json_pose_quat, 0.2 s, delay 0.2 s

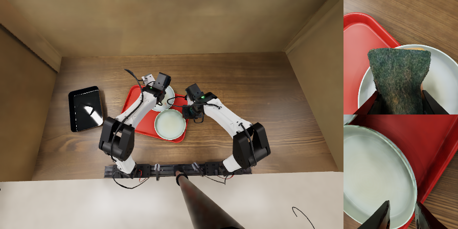R 282 -52 85, 1 32 -95, 5 -95 -31, 23. L 426 125 116, 53 22 -82, 49 -87 8, 37. Camera 31 28 896, 31 0 -95, -3 -100 0
{"right": {"position": [0.282, -0.052, 0.085], "rotation": [0.159, -0.987, -0.022, -0.010], "gripper": 0.023}, "left": {"position": [0.426, 0.125, 0.116], "rotation": [0.037, -0.918, -0.254, -0.301], "gripper": 0.037}}

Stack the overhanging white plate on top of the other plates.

{"right": {"position": [0.354, -0.031, 0.086], "rotation": [0.149, -0.984, -0.054, -0.087], "gripper": 0.025}, "left": {"rotation": [0.037, -0.919, -0.253, -0.301], "gripper": 0.033}}
